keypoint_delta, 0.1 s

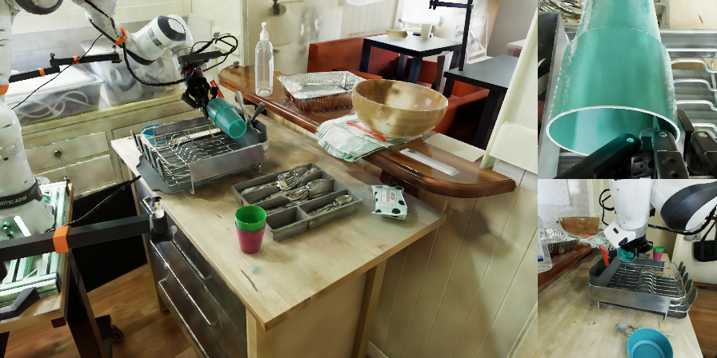R -195 489 1198, 38 73 -57, -83 0 -55, 7. Camera 684, 0 52 85, 100 -1 0

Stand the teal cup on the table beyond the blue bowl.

R503498501494501496505501504
